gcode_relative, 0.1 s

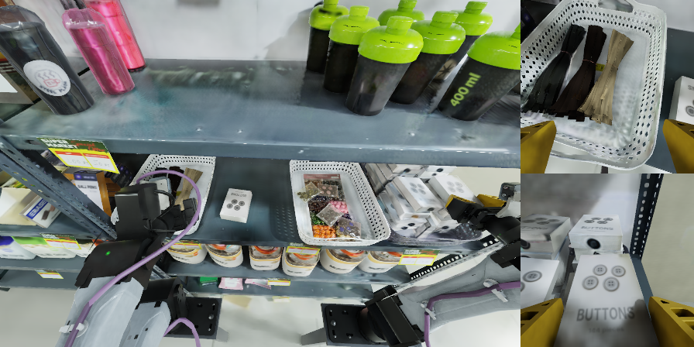R 278 -532 141, 98 4 -21, 5 -100 2, 72. L 220 277 124, 75 20 -62, 28 -96 3, 93. Camera -57 27 584, 67 2 -74, 4 -100 0

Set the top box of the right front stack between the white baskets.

T1 G91 G1 X-0.4 Y0.2 Z0.4 A0.0 B0.0 C0.0 S31.5
T2 G91 G1 X-9.8 Y18.1 Z2.9 A-0.1 B1.4 C4.9 S93.0
